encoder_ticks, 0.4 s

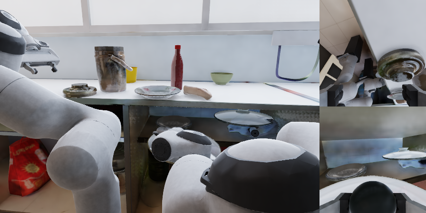R joints -34 -85 105 -150 16 169 137, 379 49 509, 94 -27 -22, -29 -95 -7, 49. L joints -83 -57 89 -63 20 48 -19, 371 650 776, -20 -66 -72, 95 -30 0, 78. Camera -387 71 839, 96 11 -26, 11 -99 0
1666,1082,3247,340,2225,3967,3606,49,1103,1394,3057,1327,2280,2592,1832,78

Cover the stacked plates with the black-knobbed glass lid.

1533,1010,3233,425,2203,4053,3575,6,1103,1394,3057,1327,2280,2592,1832,78
